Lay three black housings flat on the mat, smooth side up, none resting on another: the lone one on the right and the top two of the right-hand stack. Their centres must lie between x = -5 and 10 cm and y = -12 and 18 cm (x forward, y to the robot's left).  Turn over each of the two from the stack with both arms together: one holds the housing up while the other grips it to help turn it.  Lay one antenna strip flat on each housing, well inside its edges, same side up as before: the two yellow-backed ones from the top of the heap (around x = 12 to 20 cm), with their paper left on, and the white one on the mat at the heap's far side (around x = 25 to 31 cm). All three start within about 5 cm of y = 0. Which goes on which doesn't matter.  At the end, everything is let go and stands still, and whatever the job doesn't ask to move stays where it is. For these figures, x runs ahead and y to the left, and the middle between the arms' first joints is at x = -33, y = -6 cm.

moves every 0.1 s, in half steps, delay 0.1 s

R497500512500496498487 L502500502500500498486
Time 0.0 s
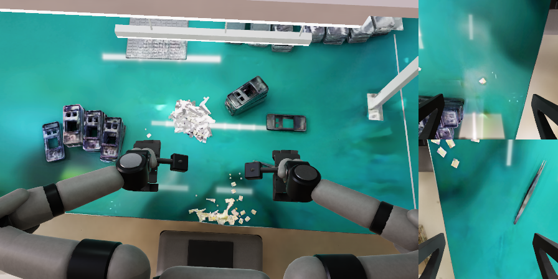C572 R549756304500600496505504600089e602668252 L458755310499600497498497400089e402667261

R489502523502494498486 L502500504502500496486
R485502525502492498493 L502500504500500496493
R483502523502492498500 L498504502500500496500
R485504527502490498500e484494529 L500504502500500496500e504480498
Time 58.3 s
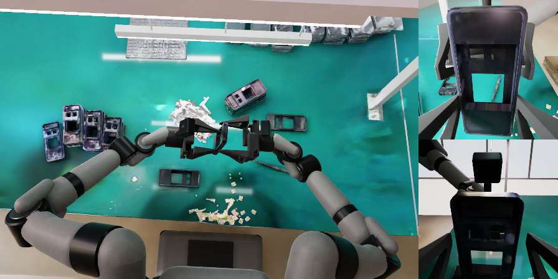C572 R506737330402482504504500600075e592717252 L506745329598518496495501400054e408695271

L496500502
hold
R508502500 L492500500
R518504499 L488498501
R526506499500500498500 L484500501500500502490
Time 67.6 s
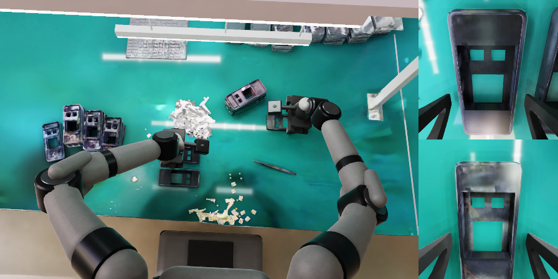C572 R565790360479598500505501600075e581701278 L473790333501600500494501400075e424686286

L496470502
R500502500500502500472 L493470510500496500460
R500502500500502500472 L495472510498494500460
R500502500500502500484 L497470514498494498466
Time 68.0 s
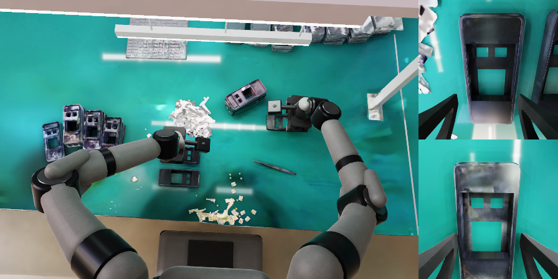C572 R565790360479598500505501600059e581701278 L473785334501600502494502400051e423683286

R500502500500502500494 L499466516498494498486
R500502500500502500494 L497478510
R502502500500502500494 L501486514500492498500
R502502500500502498504 L507490520500486494500
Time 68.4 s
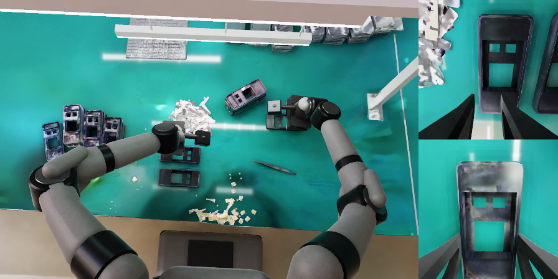C572 R565790361479598500505501600054e581701278 L473781337501600502497502400026e423681286

L511488525502484492500
L511496517500486494500
L513500517502484494500
L515502523504480492500
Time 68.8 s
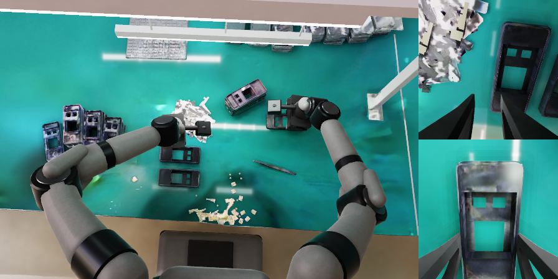C572 R565790361479598501506501600054e581701278 L475778342505600504507504400026e424683287

L517504523501480490500
L515506517500482492500
R500496500 L515504517502482492500
R500490500 L517502521504482492500
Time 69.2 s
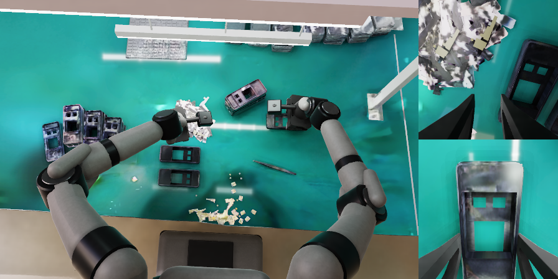C572 R565790361480598501507500600054e581701278 L477779347510599508520506402026e425687287

R500488498 L517504521502480492500
R502490496 L515504517500482492500
R502484494 L517504517502484492500
R498476492 L515504521502482492500
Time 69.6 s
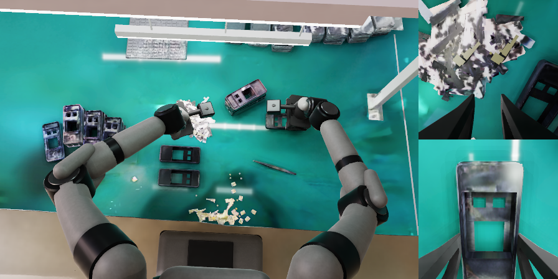C572 R565789360480598501507500600054e582701277 L480779352513598512532507406026e427692288

R494468494 L517504521501480490500
R500472496 L517504517501482490500
R493480490 L515504513502486492500
R485486483 L511504511500488494500
